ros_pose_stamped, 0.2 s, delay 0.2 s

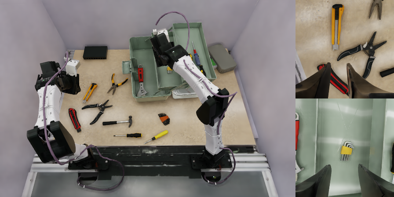R 461 -88 259, 75 -8 -66, 11 -96 24, 43. L 337 377 184, 61 -17 -77, -27 -96 0, 28. Camera -161 15 972, 48 -1 -88, -1 -100 0
right_pose: {position: {x: 0.4606, y: -0.0877, z: 0.2590}, orientation: {x: 0.904, y: 0.099, z: 0.405, w: 0.089}}
right_gripper: {position: 0.0432}
left_pose: {position: {x: 0.3369, y: 0.3772, z: 0.1840}, orientation: {x: 0.933, y: -0.127, z: 0.334, w: 0.044}}
left_gripper: {position: 0.0277}

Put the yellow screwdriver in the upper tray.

right_pose: {position: {x: 0.4116, y: -0.0372, z: 0.2640}, orientation: {x: 0.878, y: 0.271, z: 0.394, w: -0.025}}
right_gripper: {position: 0.0443}
left_pose: {position: {x: 0.3368, y: 0.3771, z: 0.1839}, orientation: {x: 0.933, y: -0.127, z: 0.334, w: 0.044}}
left_gripper: {position: 0.0281}
